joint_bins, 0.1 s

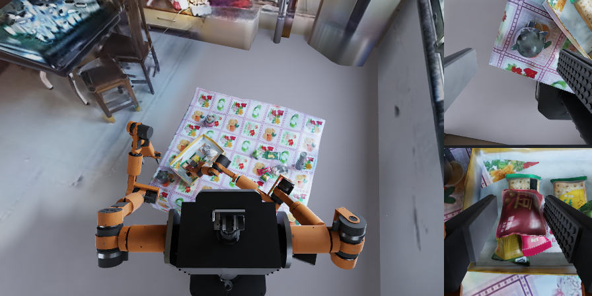R joints 144 -111 -147 -50 27 57 11, 484 215 80, 44 47 -77, 73 -68 0, 44. L joints -120 -87 103 -109 -13 138 -21, 453 408 209, -2 1 -100, 1 -100 -1, 72. Camera -143 2 1418, 49 2 -87, 1 -100 -2

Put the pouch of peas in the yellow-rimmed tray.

128 128 128 127 127 129 128 154 128 128 128 128 128 128 128 253
